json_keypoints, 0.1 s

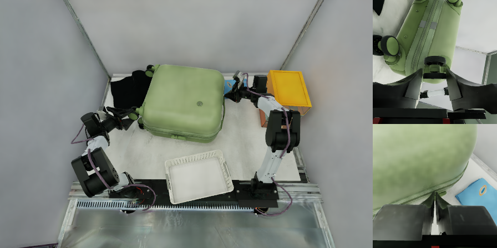R 490 -186 139, 47 83 -32, 86 -51 -5, 0. L 334 305 185, 81 -55 -22, 24 -3 97, 55. Camera -161 2 956, 49 3 -87, 1 -100 -3
{"right": {"points": [433.6, -285.1, 176.8, 481.0, -181.0, 139.1, 498.2, -191.1, 138.1]}, "left": {"points": [236.8, 370.3, 211.3, 342.8, 303.4, 221.4, 324.8, 305.9, 148.7]}}

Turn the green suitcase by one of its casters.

{"right": {"points": [454.8, -263.9, 185.0, 483.8, -150.6, 156.3, 502.6, -157.5, 155.1]}, "left": {"points": [202.1, 344.4, 209.1, 290.2, 261.3, 204.6, 283.8, 263.5, 170.9]}}
